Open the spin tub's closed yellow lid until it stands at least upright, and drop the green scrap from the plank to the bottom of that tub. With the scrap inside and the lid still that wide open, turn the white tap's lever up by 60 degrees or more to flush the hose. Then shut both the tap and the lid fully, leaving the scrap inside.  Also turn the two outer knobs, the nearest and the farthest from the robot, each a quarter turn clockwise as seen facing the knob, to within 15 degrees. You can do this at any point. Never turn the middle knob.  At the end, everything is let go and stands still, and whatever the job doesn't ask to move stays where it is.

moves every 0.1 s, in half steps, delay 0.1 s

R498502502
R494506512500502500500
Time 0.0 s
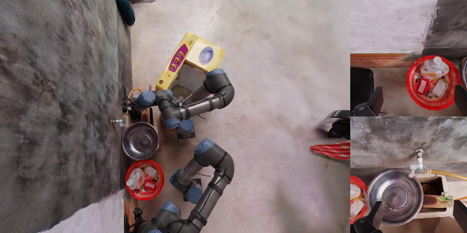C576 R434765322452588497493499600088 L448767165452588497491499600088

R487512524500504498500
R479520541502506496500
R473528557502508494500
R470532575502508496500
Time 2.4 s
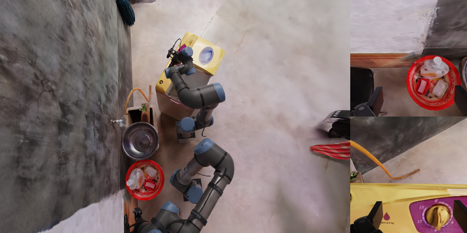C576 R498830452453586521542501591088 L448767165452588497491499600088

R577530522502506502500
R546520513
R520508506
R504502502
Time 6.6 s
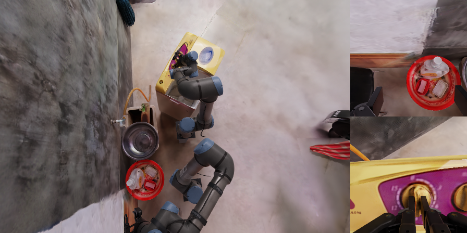C576 R503843457453585524550504586010 L448767165452588497491499600088

R500500500439610531500
R500500500439610531500
R500500500439610531500
R500500500437610532500
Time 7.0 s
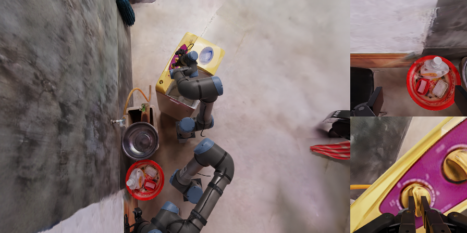C576 R503843457453585524587541526011 L448767165452588497491499600088

R500500500439610531500
R500500500439610531500
R500500500460570521500
R500500500482530508500
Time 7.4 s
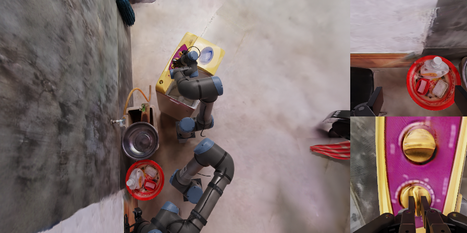C576 R503843456453585524571553453011 L448767165452588497491499600088

hold
hold
hold
R500496502500502500518
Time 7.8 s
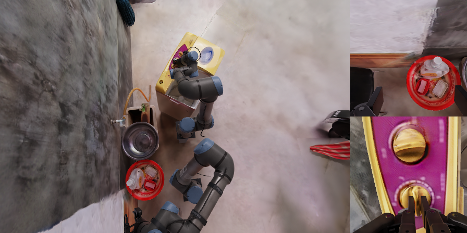C576 R503844456453585523571552453011 L448767165452588497491499600088

R500496500500502500518
R506486498500500500516
R512478494
R518474498504492500500
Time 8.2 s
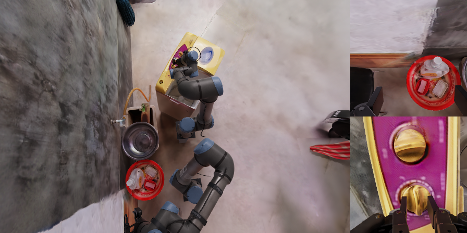C576 R504842456453585523571552453028 L448767165452588497491499600088

R518476504508488498500
R518484516514478494500
R517490524518472492500
R517496530520466490500
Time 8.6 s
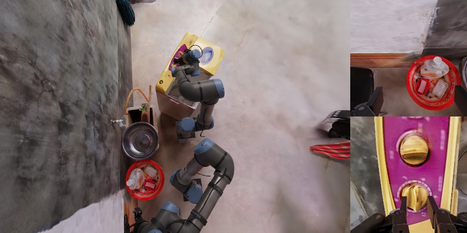C576 R507838458453585524578553466028 L448767165452588497491499600088

R517502530518466490500
R515502528518466490500
R515502528518466492500
R515502528520464492500
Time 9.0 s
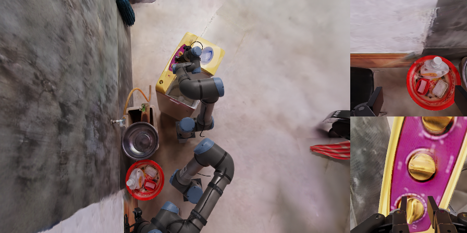C576 R510838463453585524586550490028 L448767165452588497491499600088

R517502530520464492500
R517504530520466490500
R515502530518466490500
R515502528518466490500
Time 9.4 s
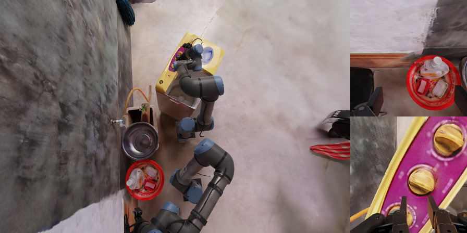C576 R512838469453585524588545515028 L448767165452588497491499600088

R515502528518466490500
R517504528520466492500
R515504530520466492500
R517502530520466492500
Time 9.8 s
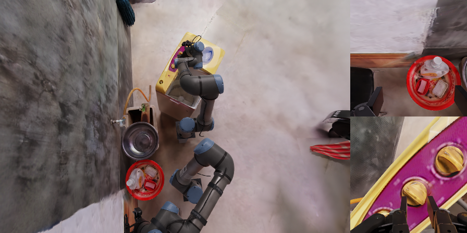C576 R515838474452585524584536539028 L448767165452588497491499600088

R515502530518466490500
R517502528518466490500
R515504528518466490500
R515502528520466490500
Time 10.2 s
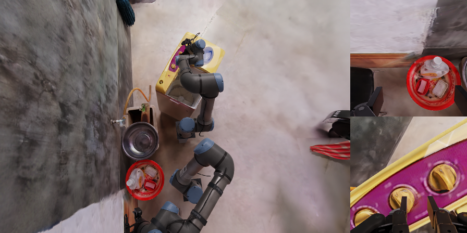C576 R518838479453585524576525560028 L448767165452588497491499600088

R515502528518466492500
R510502518512478494500
R508504518510480496500
R508504516512480494500
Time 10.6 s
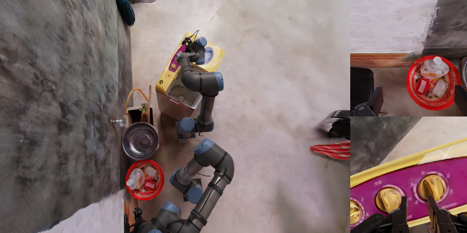C576 R520838483453585524566516574028 L448767165452588497491499600088

R510502520512476494500
R508502516510480494500
R508504518510482496500
R506506516510482496500
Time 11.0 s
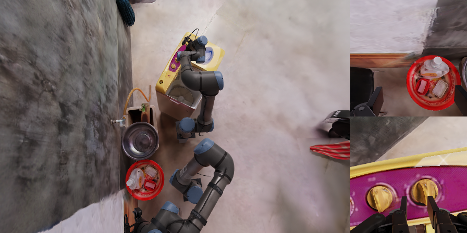C576 R521838486453585524555507583028 L448767165452588497491499600088

R506506514508484496500
R502508510506490496500
R500510508504494498500
R498510508504496498500
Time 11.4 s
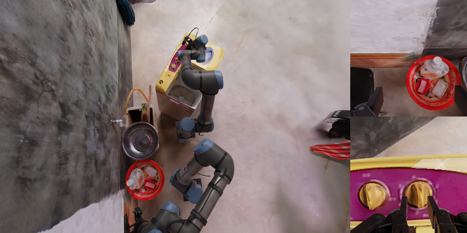C576 R522839488453585524549502587028 L448767165452588497491499600088

R498512506502494498500
R498510506
R498510504502496500500
R498508504
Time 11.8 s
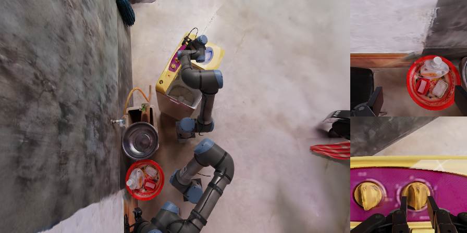C576 R522841489453585524546501589028 L448767165452588497491499600088

R498506502
R498508500
R498506502
R496508500
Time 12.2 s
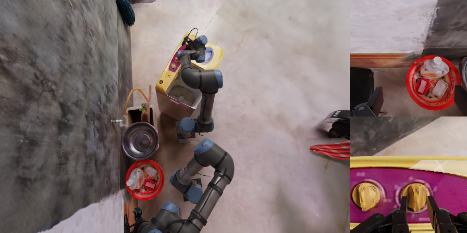C576 R521841490453585524546500589028 L448767165452588497491499600088

R496510500
R496508500
R498510500
R496508500
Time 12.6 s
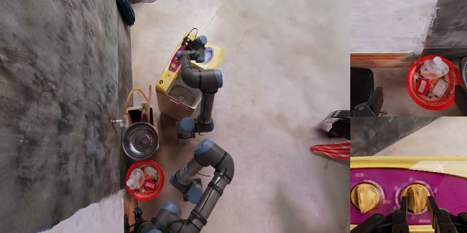C576 R521842490452585524546500589028 L448767165452588497491499600088

R496510500
R496510500
R498510502
R498508500
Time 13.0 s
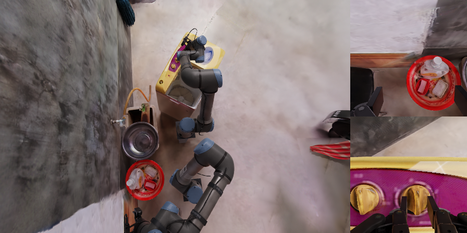C576 R520843490452585524546500589028 L448767165452588497491499600088

R500506500
hold
hold
hold
R500502500498500500482
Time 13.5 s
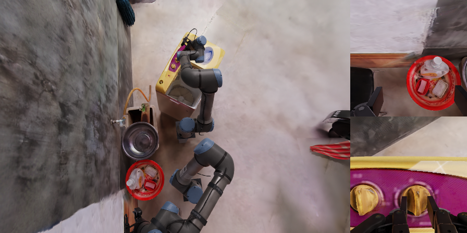C576 R520843490452585524546500589028 L448767165452588497491499600088

R500502500498502500482
R500500500498502500484
hold
R498500500476542511500
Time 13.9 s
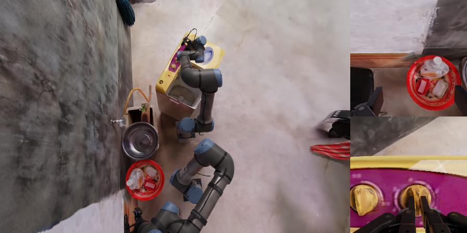C576 R520844490453585524546501589010 L448767165452588497491499600088

R498500500455582523500
R500498500439612531500
R500498500439610531500
R500500500439610531500
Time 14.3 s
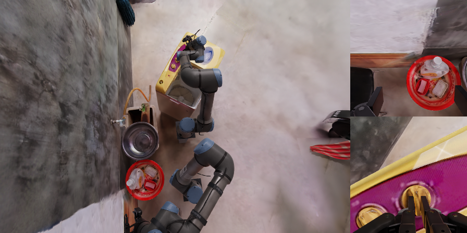C576 R520844490453585524583533545010 L448767165452588497491499600088

R500500500437610532500
R500500500439610531500
R500500500439610531500
R500500500460572521500
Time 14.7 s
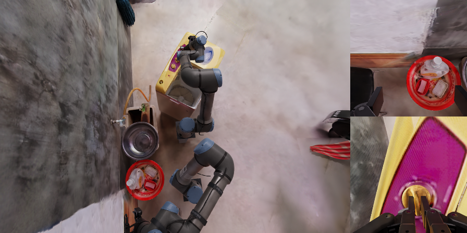C576 R520844490453585524578553467010 L448767165452588497491499600088

R500500500482530508500
hold
hold
R500500500500502500535
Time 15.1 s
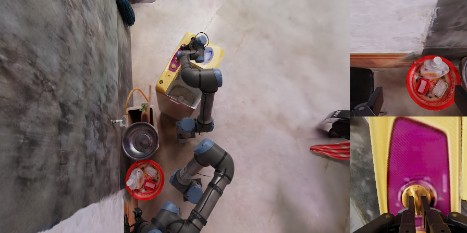C576 R520844490453585523571553453010 L448767165452588497491499600088

R500498500500502500535
R506488498500500500533
R512476494500500500521
R516468494502500500509
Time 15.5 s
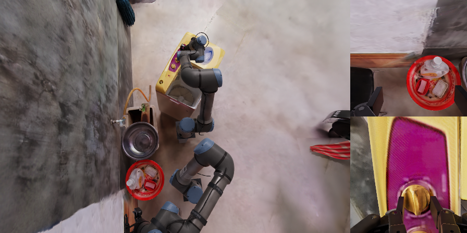C576 R521842490453585523571552453045 L448767165452588497491499600088

R516466492
R516470492
R516470492
R512480496
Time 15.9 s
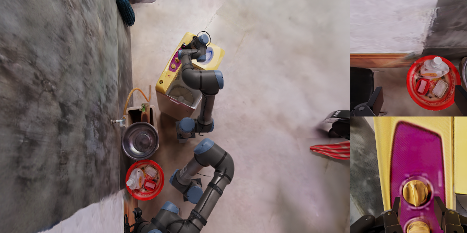C576 R524837488453585524571553453045 L448767165452588497491499600088

R506488498
R500494500
R500496500
hold
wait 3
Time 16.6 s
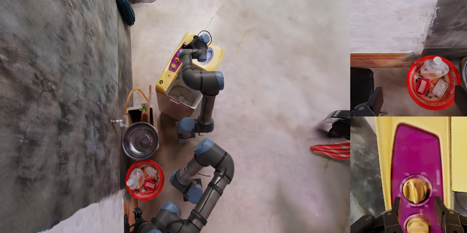C576 R524836488453585524571553453045 L448767165452588497491499600088

hold
R506502498
R526508493498496502500
R554518487496494504500
R584528480496490508500
R605538471496490512500
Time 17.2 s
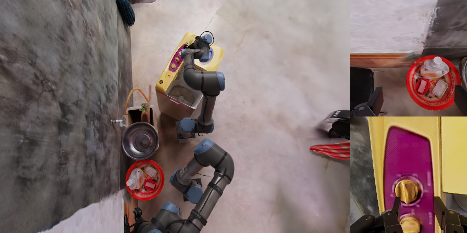C576 R532838486450584521571554454045 L448767165452588497491499600088

R623540465498488516500
R637540457500488520500
R647538448505490522500
R651536440509492526500
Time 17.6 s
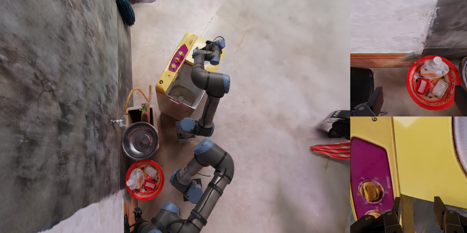C576 R556845478439577518567562460045 L448767165452588497491499600088

R652532434513496528500
R650526432517498528500
R646522432521502526500
R638518435523506523500
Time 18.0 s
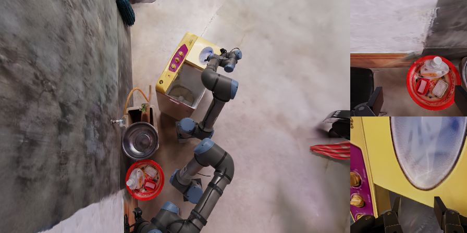C576 R583849466427564523556576468045 L448767165452588497491499600088

R627514437523508521500
R611510441520510520500
R593508450518510516500
R569508462516508512500
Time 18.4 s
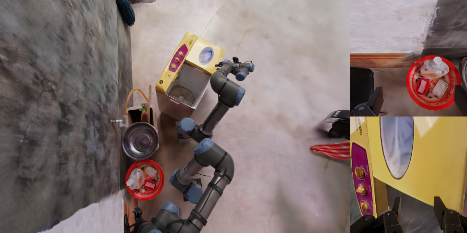C576 R604851455421550536544586476045 L448767165452588497491499600088

R543506477510506506500
R518506490
R506504498
R500504500
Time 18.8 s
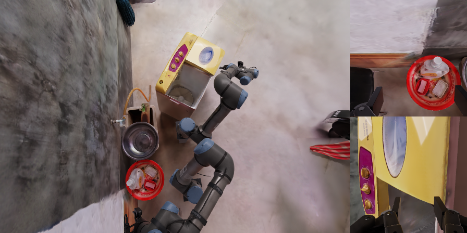C576 R610851452421547540542588479045 L448767165452588497491499600088

hold
hold
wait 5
R498512500
R494524502
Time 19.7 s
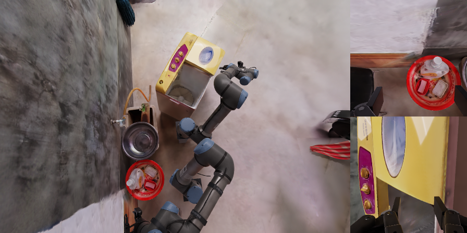C576 R610852453421547540542588478045 L448767165452588497491499600088

R494522500
R494522502
R494524500
R494522502
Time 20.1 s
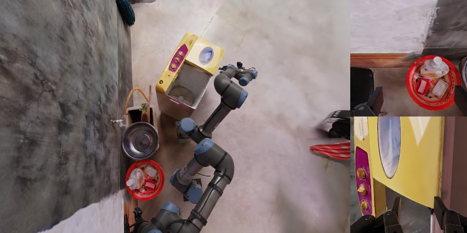C576 R609856453421547540542588478045 L448767165452588497491499600088

R492522500
R492524502
R494522500
R494524502
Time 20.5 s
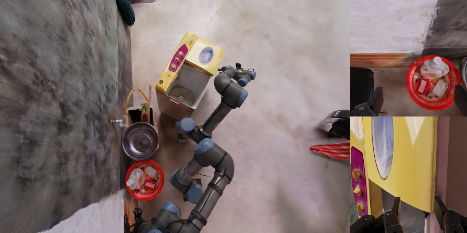C576 R608860453421547540542588478045 L448767165452588497491499600088

R494526502
R494524502
R492522500
R492524500
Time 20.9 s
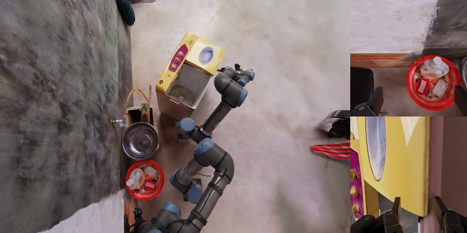C576 R607864454421547540542588479045 L448767165452588497491499600088

R492522500
R488518504
R482516508
R472516513
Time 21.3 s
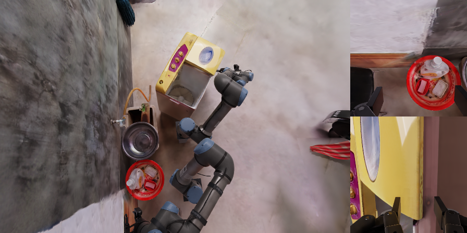C576 R605868454421547540542588478045 L448767165452588497491499600088

R470510513
R478504509
R484500506
R488498506
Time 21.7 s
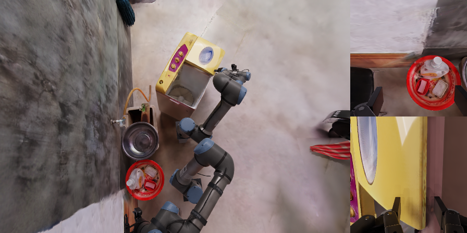C576 R602869456421547540542588478045 L448767165452588497491499600088

R486498506
R490496504
R492494502
R494490502
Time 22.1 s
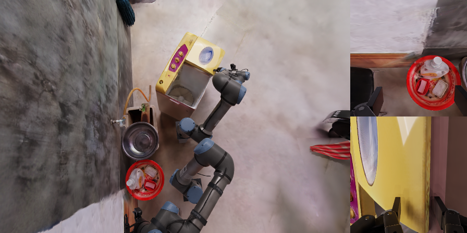C576 R600869457421547540541588478045 L448767165452588497491499600088

R496486502
R498482502
R500478500
R500474500
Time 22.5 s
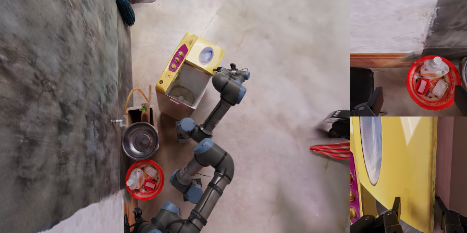C576 R599867457421547540541588478045 L448767165452588497491499600088

R500468500
R500464500
R500468500
R498468502
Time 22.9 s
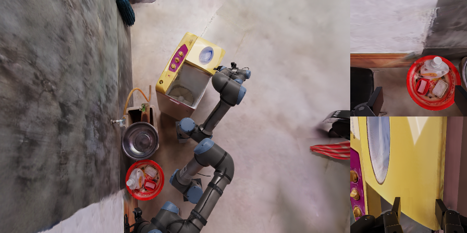C576 R599862457421547540541588478045 L448767165452588497491499600088

R498468502
R496462502
R496462502
R494460504
